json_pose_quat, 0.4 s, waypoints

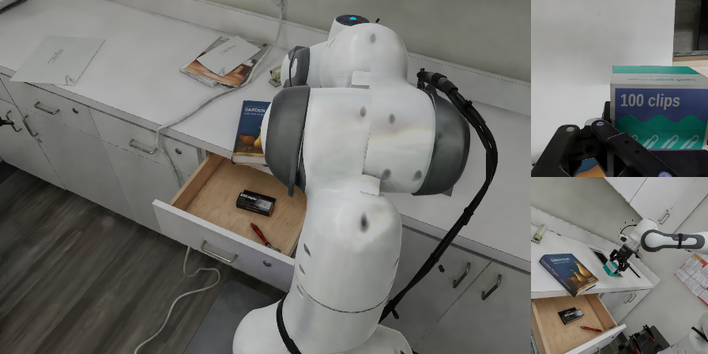R 561 163 117, 1 0 -100, -100 9 -1, 75. Camera -200 2 860, 59 27 -76, 42 -91 1
{"arm": {"position": [0.561, 0.163, 0.117], "rotation": [0.005, -0.675, 0.738, -0.001], "gripper": 0.075}}

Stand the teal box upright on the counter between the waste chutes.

{"arm": {"position": [0.638, 0.033, 0.099], "rotation": [0.004, -0.679, 0.734, 0.005], "gripper": 0.034}}
